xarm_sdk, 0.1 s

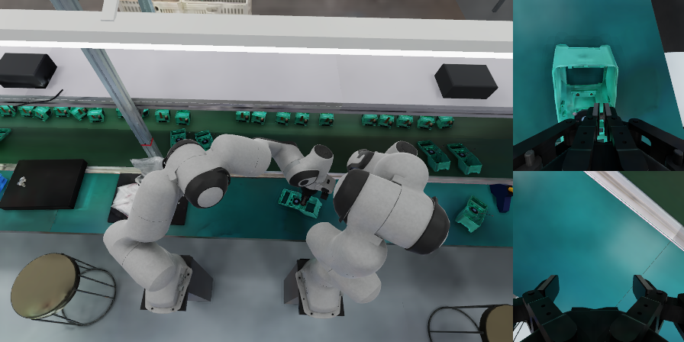R 334 -521 138, 1 0 -100, 58 -81 1, 85. L 297 -249 80, -17 6 -98, -91 38 18, 5. Camera -164 -49 1202, 48 1 -88, 3 -100 1
right.set_servo_cartesian([333.9, -521.2, 138.0, 179.6, -0.2, 35.7])
right.set_gripper_position(849)
left.set_servo_cartesian([297.4, -249.3, 80.0, 169.4, -0.4, -112.6])
left.set_gripper_position(52)

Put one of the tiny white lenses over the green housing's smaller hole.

right.set_servo_cartesian([334.2, -526.2, 136.6, 180.0, -0.1, 35.3])
right.set_gripper_position(850)
left.set_servo_cartesian([298.1, -256.4, 76.1, 169.6, 0.0, -113.0])
left.set_gripper_position(0)
